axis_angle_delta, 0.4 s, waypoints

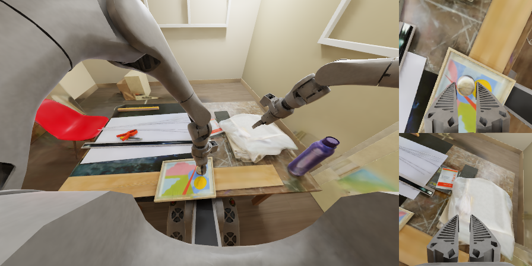R 425 -326 231, 43 9 -90, 47 -87 14, 35. L 225 22 56, 0 -1 -100, -89 -46 1, 61. Base. Head 0 45. Camera -113 26 708, 70 0 -71, 1 -100 0

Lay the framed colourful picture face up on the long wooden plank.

right position: 0.0 0.0 0.0; rotation: 0.74 0.64 -0.21 0.1; gripper: 3.6
left position: 0.0 0.0 -0.8; rotation: 0.35 -0.90 0.27 0.1; gripper: 2.0
base: 0.0 0.0 0.0
head: 0.0 -0.1
